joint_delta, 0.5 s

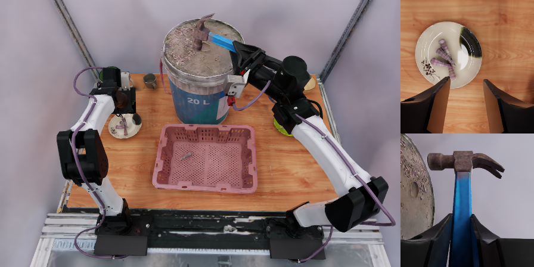R joints 27 79 80 8 -26 -81, 387 -68 486, 60 79 14, 0 -17 99, 25. L joints 3 101 80 -34 -1 1, 429 331 137, 56 4 -83, 5 -100 -2, 47. Camera -175 5 968, 51 3 -86, 2 -100 -2

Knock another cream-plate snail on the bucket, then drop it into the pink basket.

R500500500500500500475 L577632583493514517499
